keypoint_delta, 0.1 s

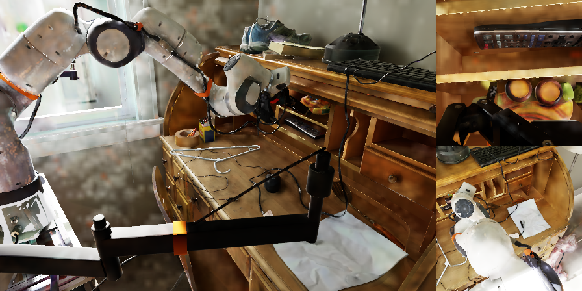R 304 323 1015, 77 56 31, -35 -4 94, 86. Camera 751, 0 41 91, 100 0 0

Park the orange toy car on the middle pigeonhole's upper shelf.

R500498499500498504503499496
